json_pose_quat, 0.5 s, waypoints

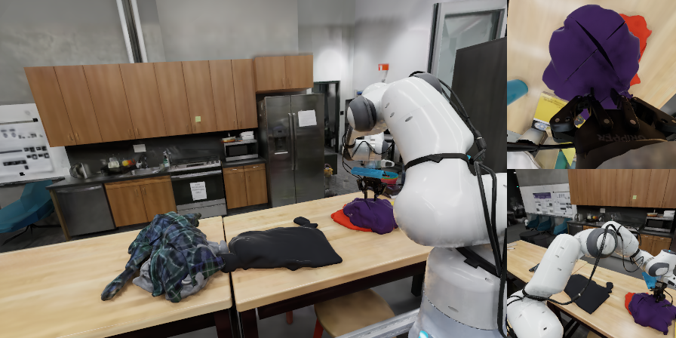R 576 -363 100, -2 2 -100, 92 39 -1, 44. Camera -208 434 566, 94 -23 -26, -26 -96 -9
{"arm": {"position": [0.576, -0.363, 0.100], "rotation": [0.012, -0.554, -0.832, -0.002], "gripper": 0.044}}

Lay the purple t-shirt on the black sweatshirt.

{"arm": {"position": [0.577, -0.366, 0.093], "rotation": [0.000, -0.550, -0.835, 0.000], "gripper": 0.001}}
